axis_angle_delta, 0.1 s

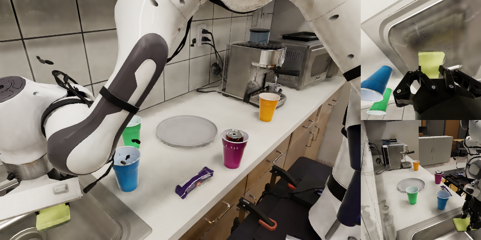R 520 449 198, 23 -9 -97, 34 94 -1, 58. Camera 5 545 654, 61 -65 -46, -73 -69 0

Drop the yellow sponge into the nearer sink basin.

position: 1.2 1.9 -3.8; rotation: 1.00 0.09 0.04 0.2; gripper: 4.9
